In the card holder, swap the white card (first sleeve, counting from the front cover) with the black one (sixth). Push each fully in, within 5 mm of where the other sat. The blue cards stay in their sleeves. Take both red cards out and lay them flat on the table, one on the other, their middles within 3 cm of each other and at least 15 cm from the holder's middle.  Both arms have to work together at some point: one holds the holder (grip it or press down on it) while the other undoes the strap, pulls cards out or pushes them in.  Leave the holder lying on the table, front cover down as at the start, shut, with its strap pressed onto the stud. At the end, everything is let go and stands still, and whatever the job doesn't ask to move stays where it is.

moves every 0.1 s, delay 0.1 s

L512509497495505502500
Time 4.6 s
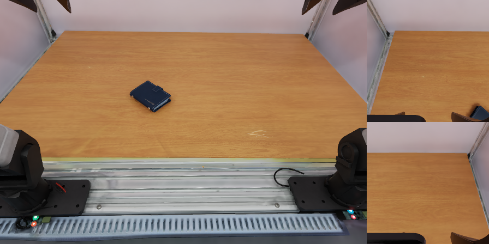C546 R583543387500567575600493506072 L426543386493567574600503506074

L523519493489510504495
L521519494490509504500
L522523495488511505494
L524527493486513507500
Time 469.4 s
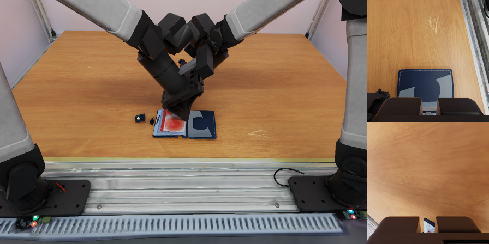C546 R492600364438578502578562498000 L505598349558581498496500400000

R506514496499499495500 L493519491498501504500
R506514496499499495500 L493519491498501504500
R506514496499499495500 L493519491498501504500
R505514496499499495500 L493519491498501504500
R505514496499499495500 L492519491498501504500
R505514496500499495500 L492519491498501504500
R505514496500499496500 L492519491498501504500
R506514496499500495500 L492519491498501504500
R506515495499499495500 L492519491498501504500
R506514496499499495500 L492519491498501504500
R506514496499499495500 L492519491498501504500
R505514496500499495500 L492519491498501504500
R505514496500499495500 L500500500500500500500
R505514496500499495500 L500500500
R505514496500499495500
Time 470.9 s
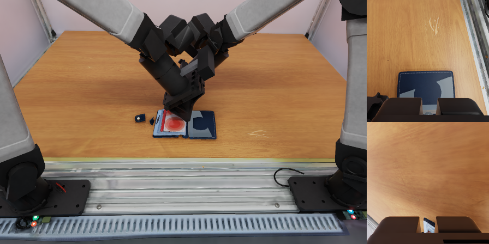C546 R492600364438578502578562497000 L506599349559581498495501400000

R505514496500500495500
R506514496500500495500 L500496501501500500500
R506514496499499495500 L501494502501500499500
R506515495499499495500 L501492502502500498500
R505514496500500495500 L502490503502500498500
R505514496500499495500 L502487504503500497500
R506515496499499495500 L503484504503500497500
R506514496500499495500 L500485502503500498500
R505514496500499495500 L498486500503500499500
R505514496500499495500 L497486500
R506514496500500495500 L495488499502500500500
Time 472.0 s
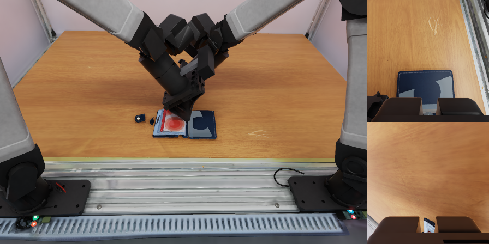C546 R492600364438578502578562497000 L506599349559581497495500400000

R506514496500499495500 L494490498502500502500
R506515496499499495500 L494491499
R506515496499499495500 L495493500
R505514496500499495500 L496495501
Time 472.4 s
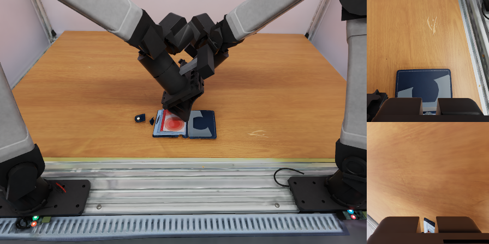C546 R492600364438578502578562497000 L505598348558581497495500400000

R505514496500499495500 L495496500
R506514496500499495500 L495496500
R506514496500500495500 L495496500
R505514496500499495500 L495496500
R506515496499499495500 L495496500
R506514496500499495500 L495496500
R505514496500499495500 L497497500
R505514496500499495500 L501497500
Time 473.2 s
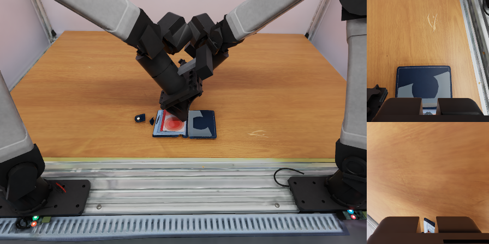C546 R492600364438578502578562497000 L504598348557582498496501400000

R505514496500499495500 L502497500
R506514496500499495500 L502498499
R505514496500499495500 L502498499
R505514496500499495500 L502499499
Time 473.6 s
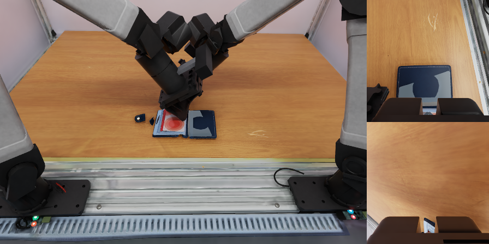C546 R492600364438578502578562497000 L503598348557583499496502400000

R506514496500499495500 L502499499
R506514496500499495500 L502499499
R506514496500499495500 L502499499
R505514496500499495500 L502499499
R505514496500499495500
R506514496500499495500 L502499500
R506514496500499495500 L502499501
R505514496500499495500 L503498502
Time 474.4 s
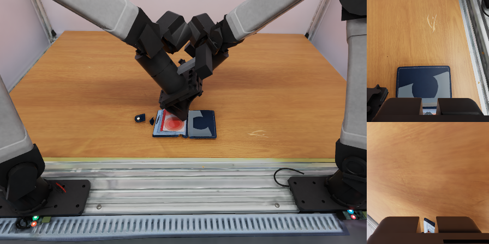C546 R492600364438578502578562497000 L504597348557582499495502400000

R505514496500499495500 L504498503
R505514496500499495500 L503499503
R506514496500499495500 L503500503
R505514496500499495500 L503501503
R505514496500499495500 L503502502500500500500
R505514496500499495500 L502502502
R505514496500499495500 L502502502
R506514496500499495500 L502502502
R506514496499499495500 L502502502
R505514496500499495500 L502502502
R505514496500499495500 L502502502
R505514496500499495500 L502502502
R505514496500499495500 L501502502
R506514496500499495500 L502502502
R506514496500499495500 L502500502
R505514496500499495500 L502499502
R505514496500499495500 L501499502
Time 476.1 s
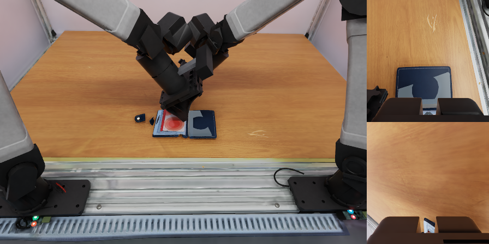C546 R492600364438578502578562497000 L504598348557582498495501400000

R505514496500499495500
R505514496500499495500
R506514496500499495500
R505514496500499495500
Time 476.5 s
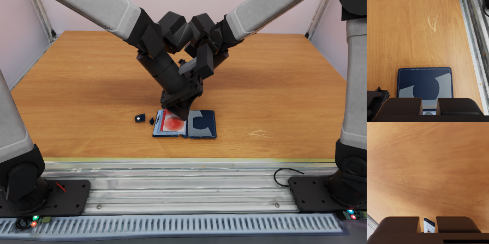C546 R492600364438578502578562497000 L505598349557582498495502400000

R505514496500499495500 L499501499499500501500
R505514496500499495500 L498502498
R506514496500499495500 L497503498
R506514496500499495500 L497504498
R505514496500499495500 L497505497
R505514496500499495500 L496505497498500502500
R505514496500499495500 L496505497
R506514496499499495500 L497504497
R506514496500499495500 L496505497
R505514496500499495500 L495506497
R505514496500499495500 L495507496498500503500
R505514496500499495500 L494508495498500503500
R505514496500499495500 L494509495498500503500
R506514496500499495500 L493510495498500504500
R505514496500499495500 L493511494498500504500
R505514496500499495500 L492512494497500504500
R505514496500499495500 L491513494497500505500
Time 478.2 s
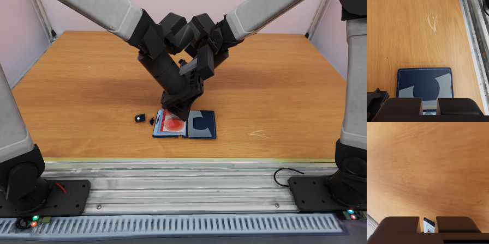C546 R492600363438578501578562497000 L505598349557582498495501400000

R505514496500499495500 L491514493497500505500
R505514496500500495500 L490514493497500505500
R505514496500499495500 L490516492497500506500
R506515496500500495500 L490515492497500506500
R505515496500500495500 L490515492497500505500
R506515496499499495500 L490515493497500505500
R506515495499499495500 L489515492497500505500
R505515496500499495500 L489515492497500505500
R505514496500499495500 L489515492497499505500
R505515496500499495500 L490515492497499505500
R505514496500499495500 L489515492497499506500
R505514496500499495500 L489515492497499505500
R505514496500499495500 L490515493497499505500
R505514496500499495500 L489515492497499505500
R505514496500499495500 L490515492497499505500
R505514496500499495500 L489515492497499505500
R505514496500499495500 L490515492497499505500
R505514496500499495500 L489515493497499505500
R505514496500499495500 L491515493497499505500
R505514496500499495500 L492515494497499505500
R505514496500499495500 L493515494497499505500
R505514496500499495500 L495515495497499505500
R505514496500499495500 L495515495497499505500
R505514496500499495500 L496516495497499506500
R505514496500499495500 L497516495497499506500
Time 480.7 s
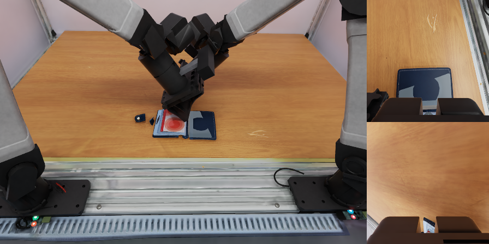C546 R493600363438578501578562497000 L505599349556582497494500400000

R505514497500499495500 L497516495497499505500
R505514496500499495500 L497516495498499505500
R505514496500499495500 L497516495498500505500
R505514496500499496500 L497516495498500505500
R505514496500499495500 L497516495498500505500
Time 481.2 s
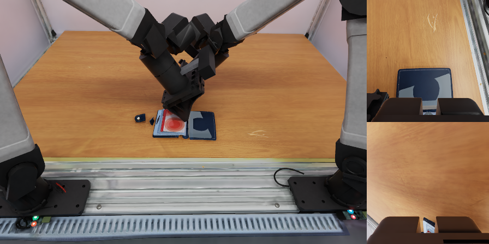C546 R493600363438578501578562497000 L505599349556583496495499400000

R505514496500499495500 L497516495498500505500
R505514496500499495500 L497516495498500505500
R505514496500499495500 L496516495498500504500
R505514496500499495500 L496516495498500504500
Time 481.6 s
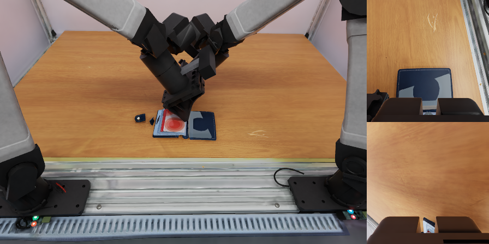C546 R493600363438578501578562497000 L505599349556583496495499400000

R505514497500499496500 L496516495498500504500
R505514496500499496500 L496516495498500504500
R505514496500499495500 L496516495498500504500
R505515495500499495500 L496516495498500504500
R505514496500499495500 L496516495498500504500
R505514496500499495500 L496516495498500504500
R505514496500499495500 L496516495498500504500
R505514496500499495500 L497516494498500504500
R505514496500499495500 L498516495498500504500
R505514496500499495500 L498517494498500504500
R505514496500499495500 L499517494498500504500
R504514497500499496500 L500517494498500504500
R504514497500499496500 L500517494498500504500
R505514496500499495500 L500517494498500504500
R505514496500499495500 L500517494499500504500
R505514496500499495500 L500517494499500504500
R505514496500499495500 L500517494499500504500
R505514496500499495500 L499517494498500504500
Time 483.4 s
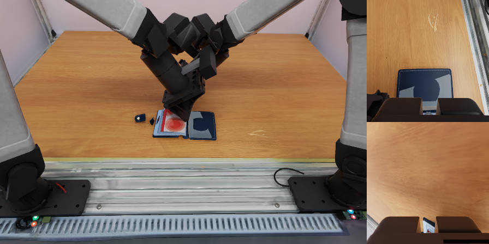C546 R493600363438578501578562497000 L505599349555583496495499400000

R504514496500499495500 L499517494498500504500
R504514496500499496500 L499517494498501504500
R504514497500499496500 L499517494498501504500
R505514496500499495500 L499517494499501504500
R505514496500499495500 L499517494499501504500
R505514496500499495500 L499517494498501504500
R505514496500499495500 L499517494498501504500
R505514496500499495500 L499517494499501504500
R504514496500499495500 L499517494499501504500
R504514496500499495500 L499517494498501504500
R504514497500499495500 L500517494498501504500
R504514497500499495500 L500517494498501504500
R504514497500499496500 L500516494499501504500
R504514497500499495500 L499517494499501504500
R504514496500499495500 L499517494499501504500
R504514497500499495500 L499517494498501504500
R504514497500499495500 L499517494498501504500
R504514497501499495500 L499517494499501504500
R504514497501499496500 L499517494499501504500
R504514497500499495500 L499517494498501504500
R505515496500499495500 L499517494498501504500
R504514496500499495500 L499517494499501504500
R504514496500499495500 L499517494499501504500
R504514496500499495500 L499517493498501504500
R504514496500499495500 L499513494499501503500
R504514497501499495500 L500510495500501503500
R504514497501499495500 L501507495501501502500
R504514496500499495500 L501504496501501501500
R504514496500499495500 L502501497502501500500
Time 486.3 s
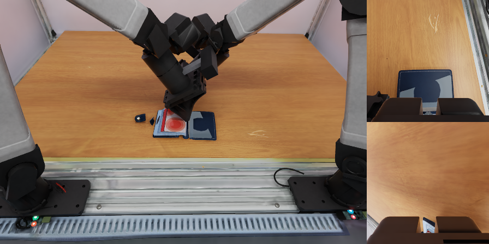C546 R493600363438578501578562497000 L506599349555583497495499400000

R504514497501499495500 L503498498
R504514497501499495500 L503494498502501498500
R504514496500499495500 L504490500503501497500
R504514496500499495500 L505487501504501496500
R504514496500499495500 L505483502504500495500
R504514497501499495500 L506480502505501494500
R504514497501499495500 L506476503505500493500
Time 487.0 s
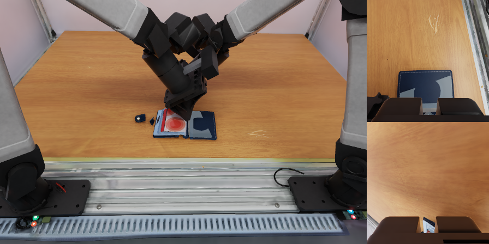C546 R493600363438578501578562497000 L506599349555583497495500400000

R504514496500499495500 L498474502504500496500
R504514496500499495500 L490473499503501500500
R504514497501499495500 L491476500503501500500
R504514497501499495500 L495475505505500499500
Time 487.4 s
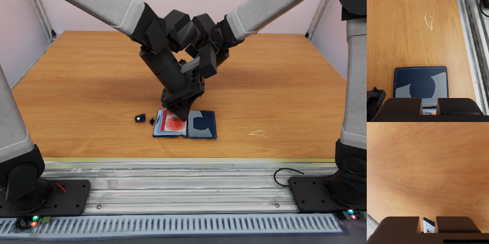C546 R493600363438578501578562497000 L504597347553585495494498400000

R504514496500499495500 L495473507506500499500
R505515496500499495500 L495472507506500499500
R504514496500499495500 L500472511507500497500
R505515496500499495500 L501472512507499496500
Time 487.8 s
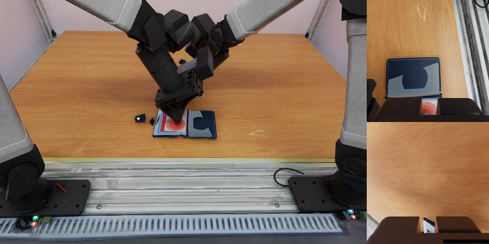C546 R493600363438578501578562497000 L500596344548587492493495400000

R504514496500499495500 L500474511507499497500
R504514496500499495500 L498474510507499498500
R504514496500499495500 L498473510507499498500
R504514497501499495500 L498473511506499497500
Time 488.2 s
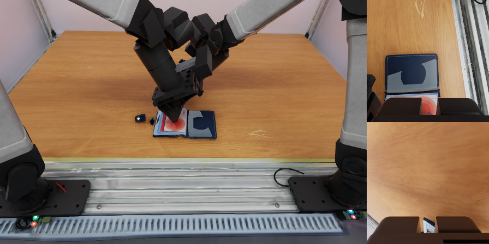C546 R493600363438578501578562497000 L498595343545589492492495400000

R504514496501499495500 L501474511507499496500
R504514496500499495500 L503476512507499495500
R505515496500499495500 L504477512507499495500
R504515496500499495500 L504478511506499495500
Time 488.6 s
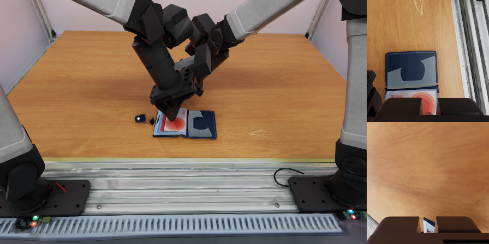C546 R493600363438578501578562497000 L496594343543590492492495400000

R504514496500499495500 L504478511506499495500
R505515496500499495500 L505478511506499495500
R504514496500499495500 L505482510505499495500
R504514496500499495500 L502490506503499497500
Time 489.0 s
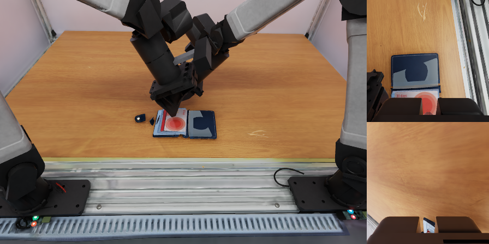C546 R493600363438578501578562497000 L497590345546589496492499400000

R504514496500499495500 L499498502
R504514496501499495500
R504514496501499495500
R505515496500499495500
R505515496500499495500
R505515496500499495500
R505515496500499495500 L497501501495494500500
R505515496500499495500 L495501503490488499500
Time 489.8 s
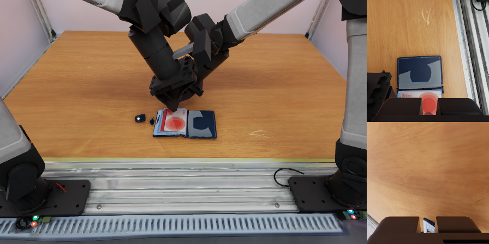C546 R493600363438578501578562497000 L497588346547588498493501400000

R505515496500499495500 L494501503485483498500
R505515496500499495500 L495502500482480497500
R505515496500499495500 L498503498480480497500
R505515496500499495500 L499504497479480497500
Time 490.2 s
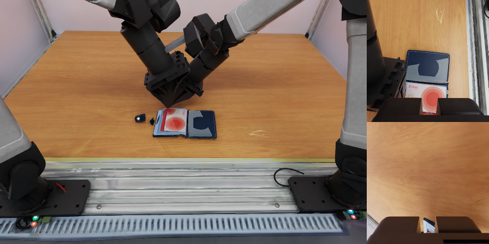C546 R493600363438578501578562497000 L494587350550587498509492401000

R505515496500499495500 L499505497478480497500
R505515495500499495500 L498504496478479497500
R505515496500499495500 L498504497478479497500
R505515496500499495500 L499504497478479497500
